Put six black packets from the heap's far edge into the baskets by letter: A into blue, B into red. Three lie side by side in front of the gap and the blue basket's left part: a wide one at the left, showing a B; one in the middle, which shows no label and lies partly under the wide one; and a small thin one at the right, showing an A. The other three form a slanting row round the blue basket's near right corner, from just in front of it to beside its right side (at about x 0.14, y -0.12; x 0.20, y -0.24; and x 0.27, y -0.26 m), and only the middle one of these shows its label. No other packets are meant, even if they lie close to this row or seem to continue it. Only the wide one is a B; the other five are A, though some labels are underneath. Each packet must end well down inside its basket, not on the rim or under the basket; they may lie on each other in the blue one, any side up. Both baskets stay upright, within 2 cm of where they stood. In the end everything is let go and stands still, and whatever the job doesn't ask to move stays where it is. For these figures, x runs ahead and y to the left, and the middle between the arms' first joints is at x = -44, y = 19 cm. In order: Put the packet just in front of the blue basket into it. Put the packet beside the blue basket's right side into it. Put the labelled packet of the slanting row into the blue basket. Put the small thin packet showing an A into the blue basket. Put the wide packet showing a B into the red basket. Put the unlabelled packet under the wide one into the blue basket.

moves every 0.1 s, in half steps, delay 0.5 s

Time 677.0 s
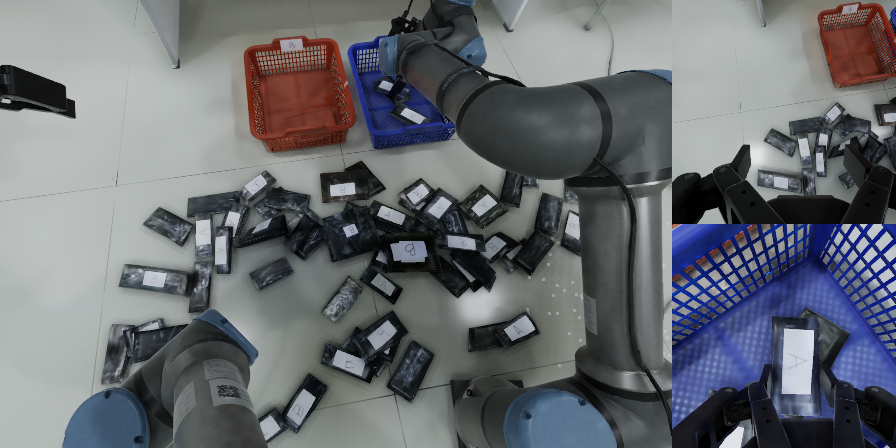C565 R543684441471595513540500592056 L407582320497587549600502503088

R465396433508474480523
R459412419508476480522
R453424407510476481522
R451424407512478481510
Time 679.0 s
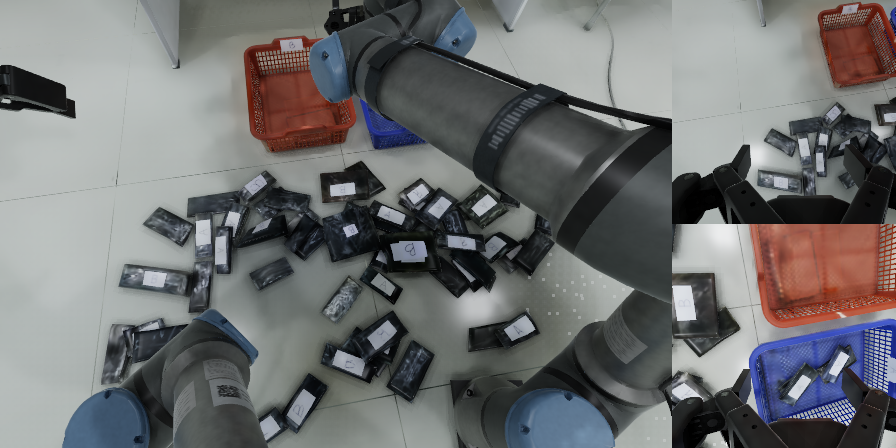C565 R519637394498597526494474596087 L407582320497587549600502503088

R411698325494498500500
R441666331
R470610379
R489550439
R497512486
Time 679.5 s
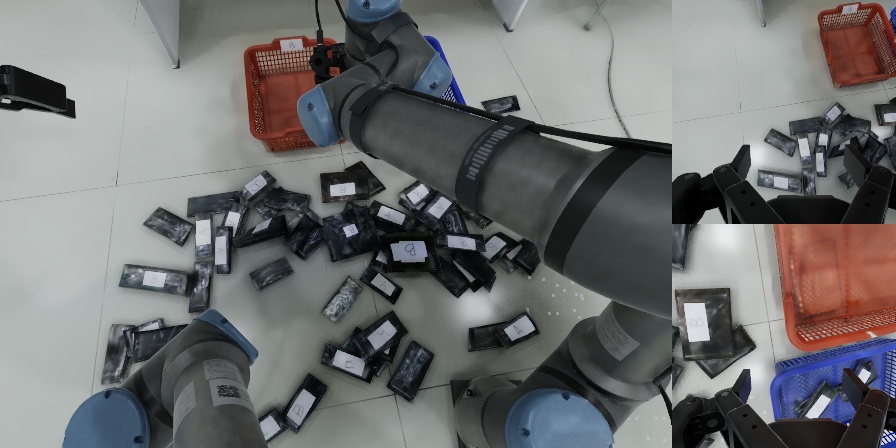C565 R510653382498597525495474597087 L407582320497587549600502503088

hold
hold
hold
R500510503504498499500
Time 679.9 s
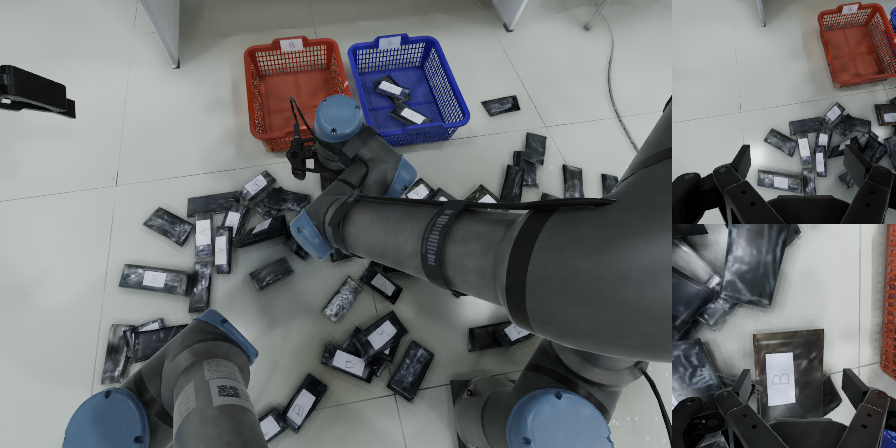C565 R499680356498597523494476597087 L407582320497587549600502503088

R500520506508498500500
R500532506506498500500
R500532506
R500528506
R500522508
R500514508
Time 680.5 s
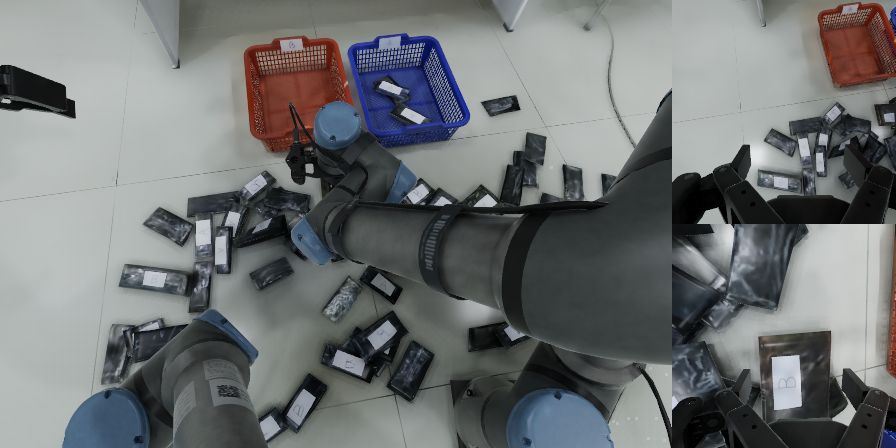C565 R499682356498597525493475597087 L407582320497587549600502503088

R499506510
R499502510
R499502510497500500500
R500510506483500497500
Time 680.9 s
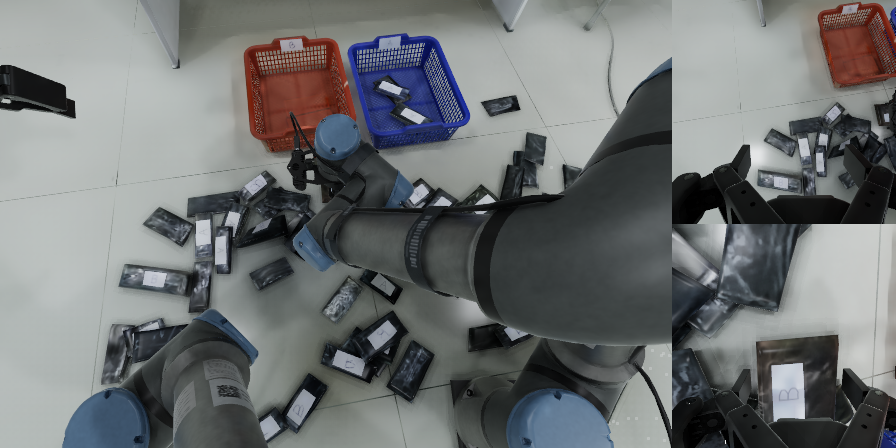C565 R499687357498596526493474596087 L407582320497587549600502503088

R500512503470500499500
R500518500460500498500
R501518499458500498500
R500514500472500498500
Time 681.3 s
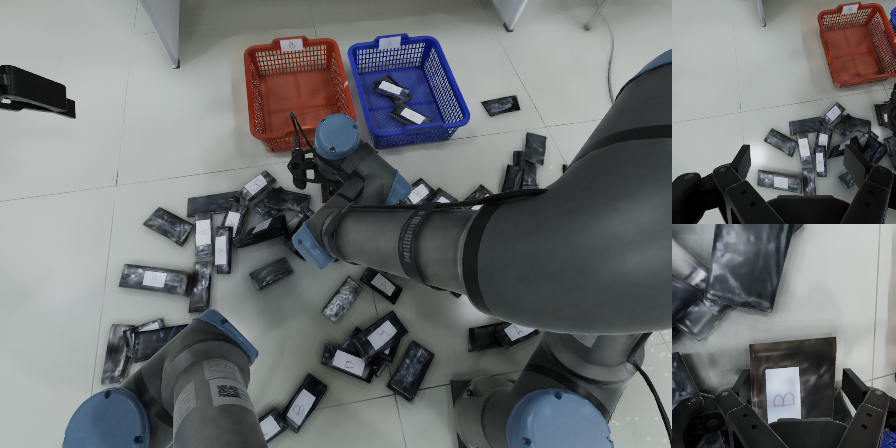C565 R499688358498596526493474596087 L407582320497587549600502503088

R503506500487500499500
R501502499500500500460
R501502499501500499460
R500502500500500500460
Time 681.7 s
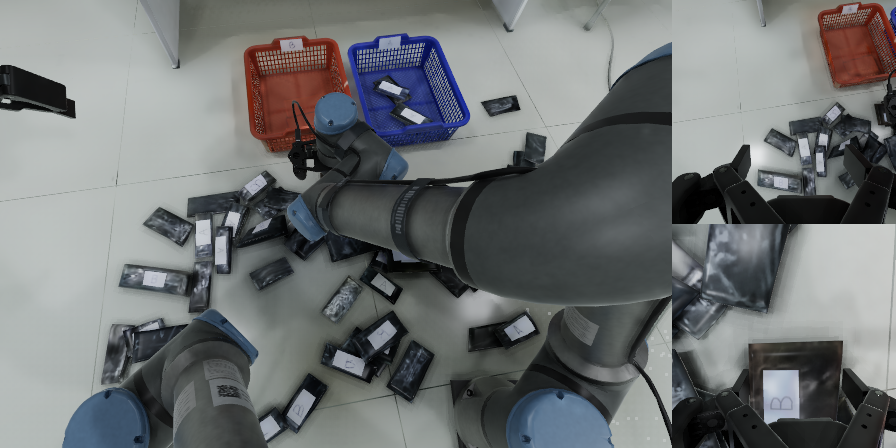C565 R499691359499600508493492599087 L407582320497587549600502503088

R500496497500500500460
R499474499500500500460
R500448497500500500460
R497408509
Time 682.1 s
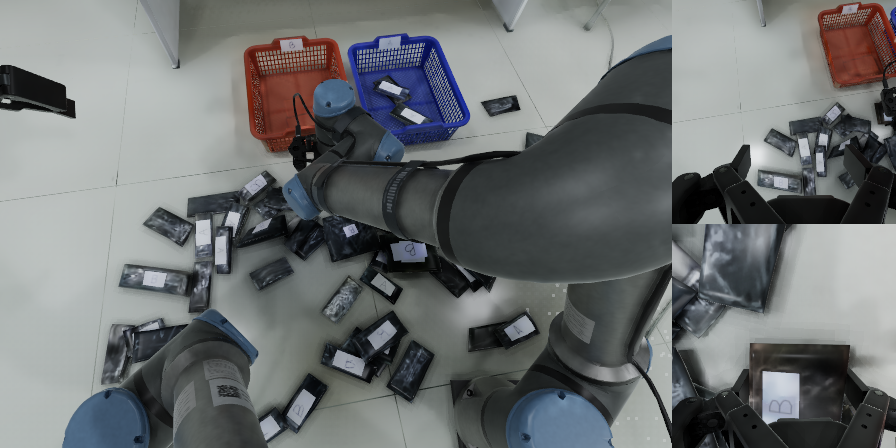C565 R499692359500600500493500600085 L407582320497587549600502503088

R493384516
R484372537
R478378551
R469390573
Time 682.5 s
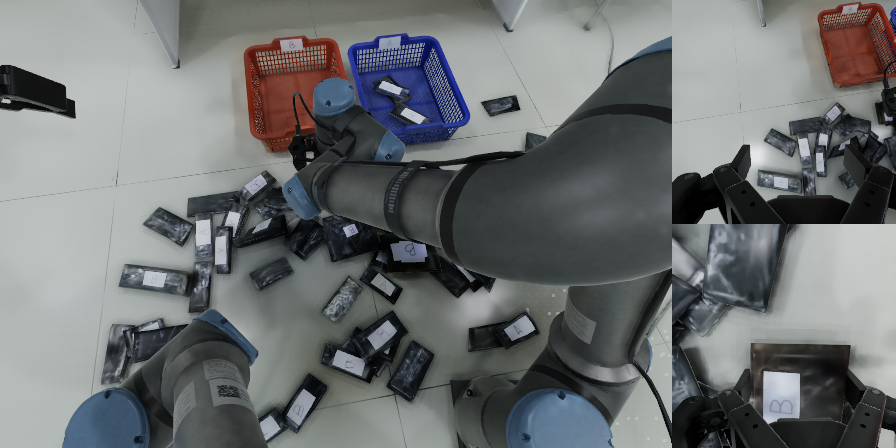C565 R499689358500600499493501600084 L407582320497587549600502503088

R464398580
R462408585
R465408585
R465408585
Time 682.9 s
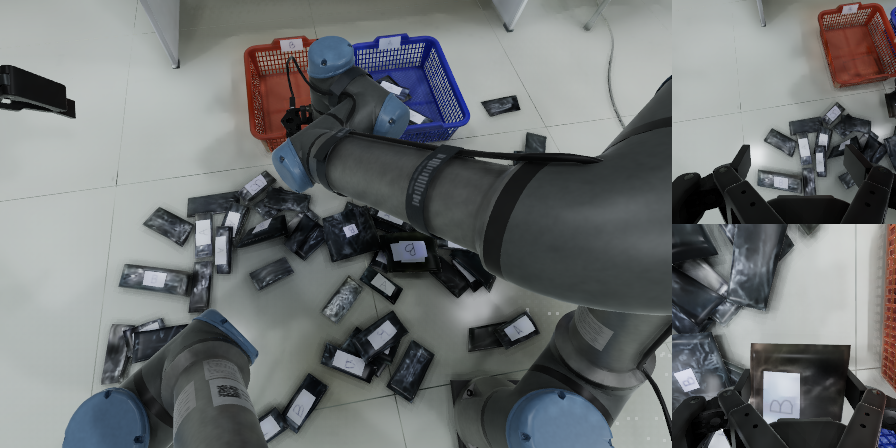C565 R497670362500600499493501600084 L407582320497587549600502503088

R465408585
R462410585
R462410585
R475444554
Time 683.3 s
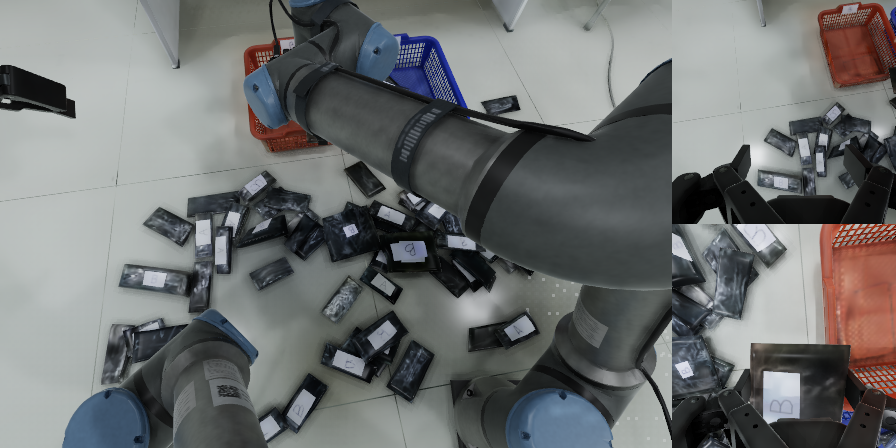C565 R491651377500600500493500600084 L407582320497587549600502503088

R492476523
R503502500
hold
hold
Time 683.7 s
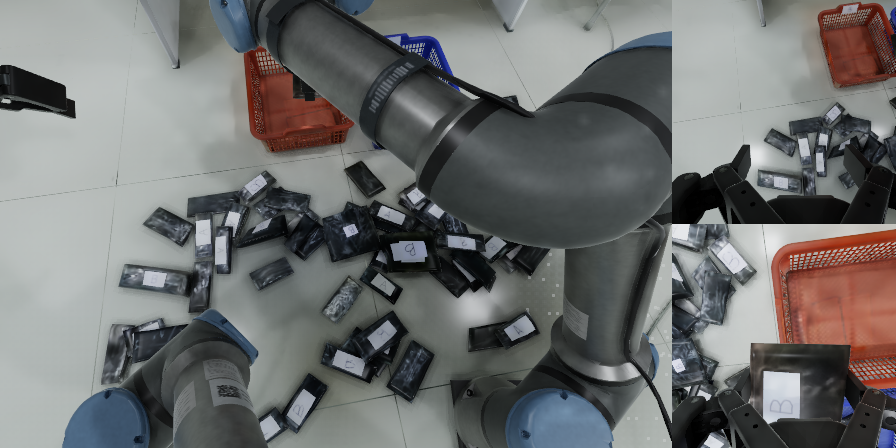C565 R484634392500600500493500600084 L407582320497587549600502503088

R493534513
R475620546
R460728578
R459802588
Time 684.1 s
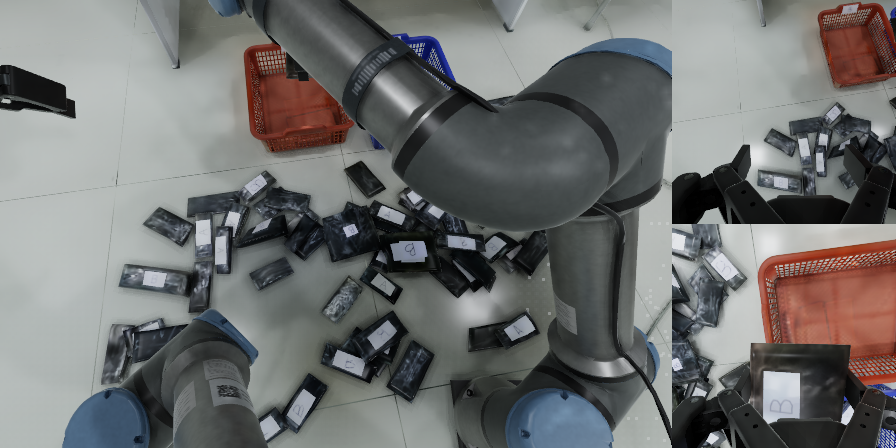C565 R482629397500600500493500600084 L407582320497587549600502503088

R478710554
R489686537
R496630521
R497610517
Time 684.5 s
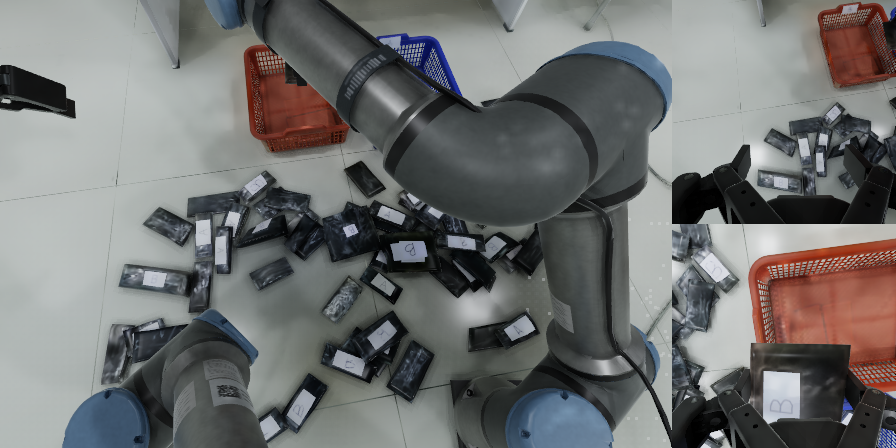C565 R480641402500600500493500600084 L407582320497587549600502503088

R500530503
hold
hold
hold
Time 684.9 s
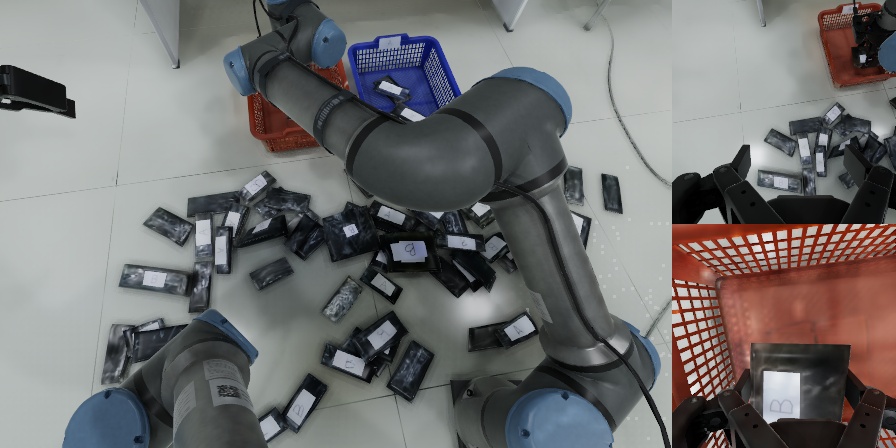C565 R475680412500600500493500600084 L407582320497587549600502503088

R500506500500500500514
R500512500
R500510500
R501508499
R501480499
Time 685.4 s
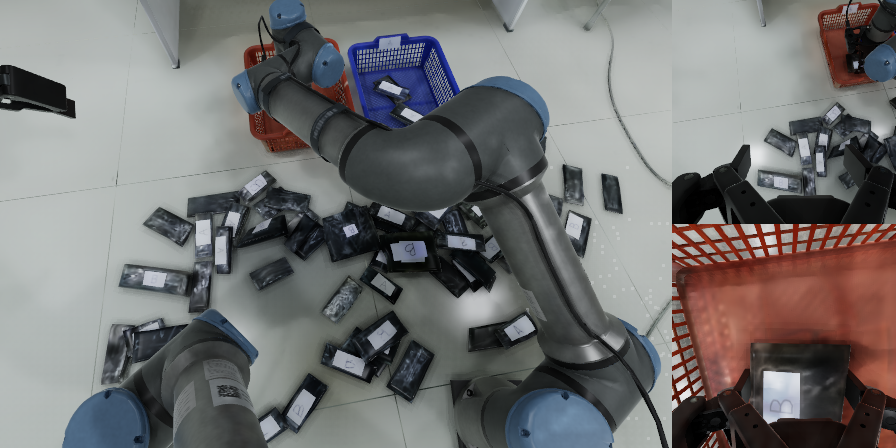C565 R475689413500600500493500600084 L407582320497587549600502503088

R501456499
R503408497500514500500
R503376497501530501500
R517362483501542501489
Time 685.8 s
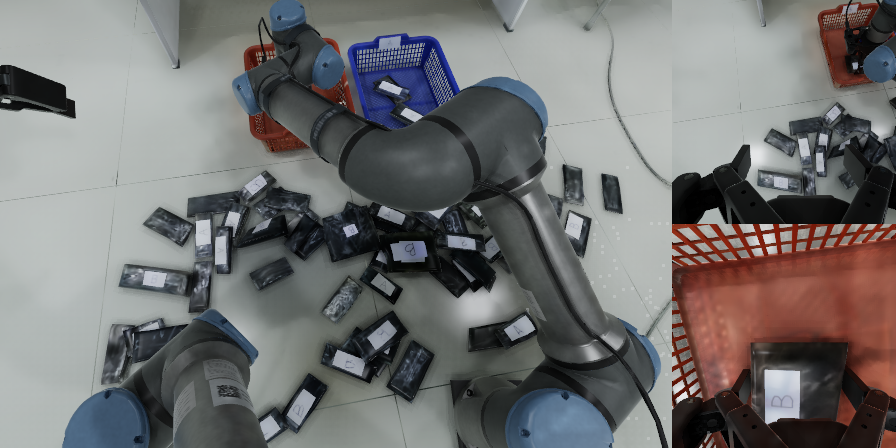C565 R475690413500600500493500600087 L407582320497587549600502503088

R529368470500542500489
R549384447500540500489
R557398435500540500500
R570412423501540499500
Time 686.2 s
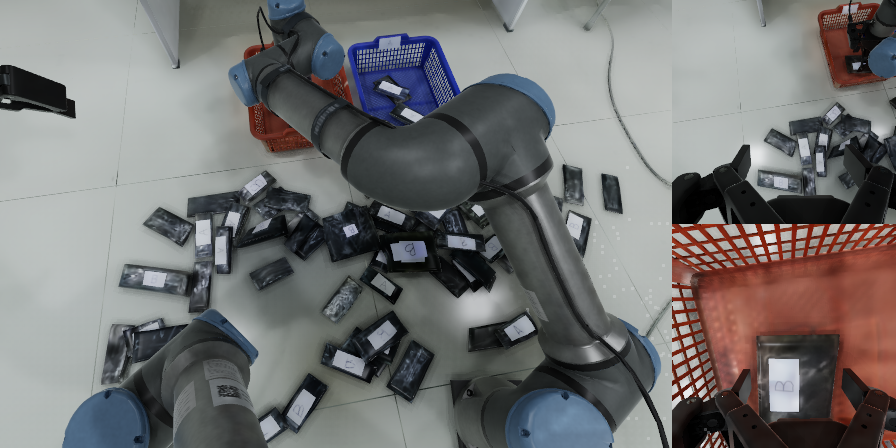C565 R475681413500600499497501600087 L407582320497587549600502503088

R572416420501542499500
R577420418500542500500
R575420417501542501500
R575422417501540501500
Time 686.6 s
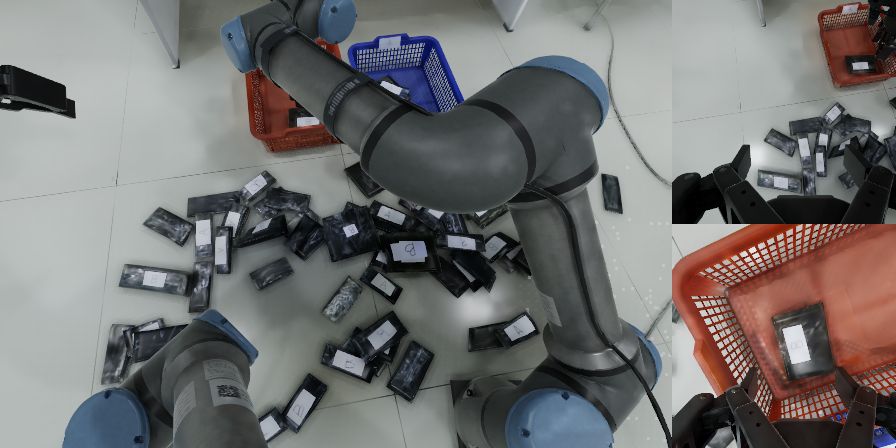C565 R481659406500600499523501597076 L407582320497587549600502503088

R575422417501540501500
R575422417500542500500
R575422417500542500500
R575424414500542500500
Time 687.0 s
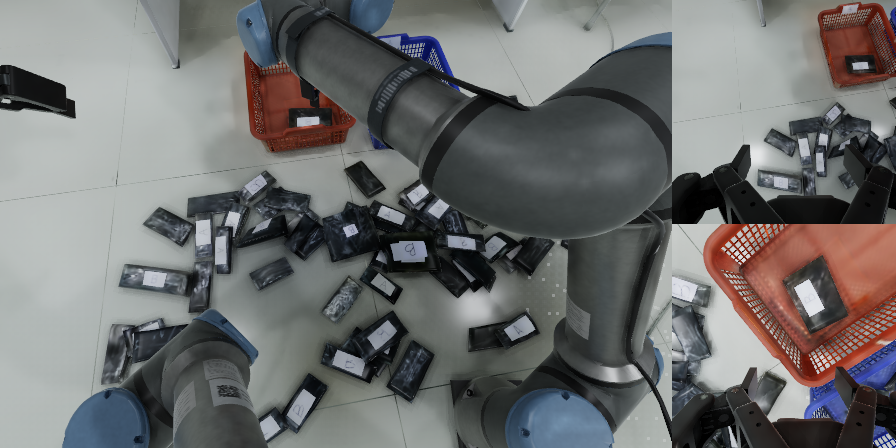C565 R494644392500600499547500588076 L407582320497587549600502503088

R577424415500540500500
R550450446500526500500
R522478477500512500500
hold
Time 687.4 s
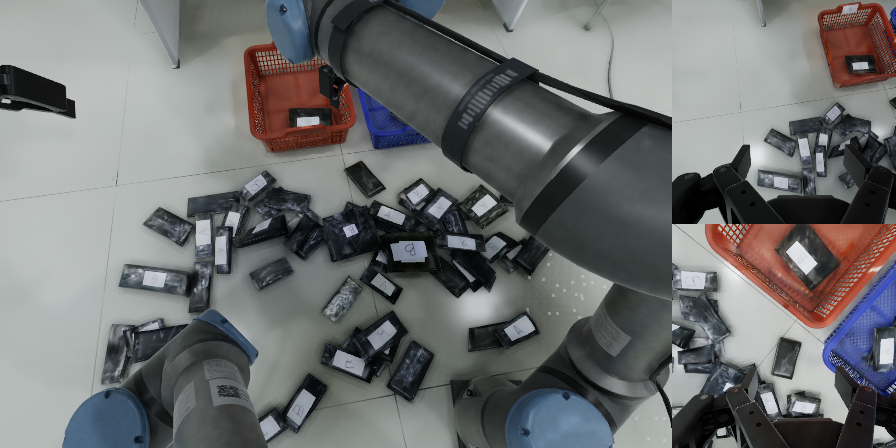C565 R507631377500600500568500573076 L407582320497587549600502503088

hold
hold
hold
hold
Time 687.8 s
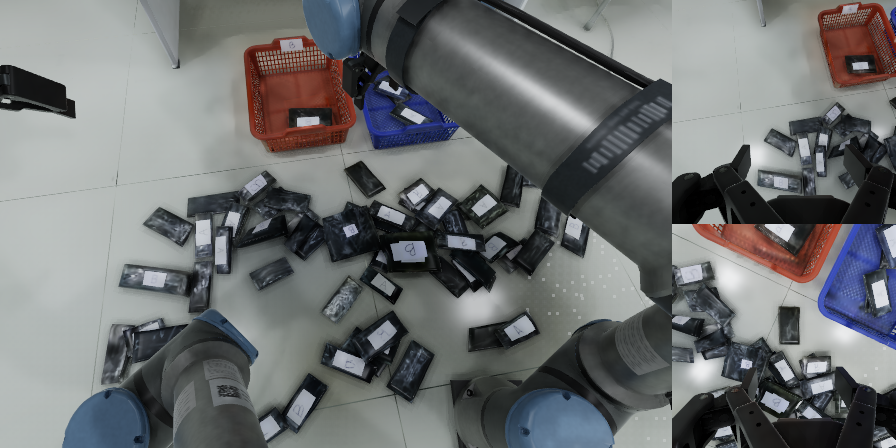C565 R519619364500600500582500557076 L407582320497587549600502503088

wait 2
R497514503
R492552511
R486608520
R485658521
R489690514
R497702503
R506696491
R512674481
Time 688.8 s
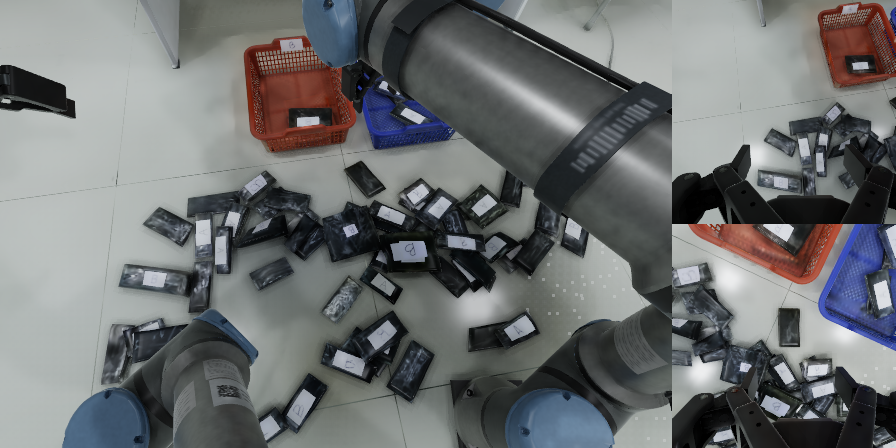C565 R518625366500600500582500557076 L407582320497587549600502503088

R515636479
R512586481
R506538491
R501510499
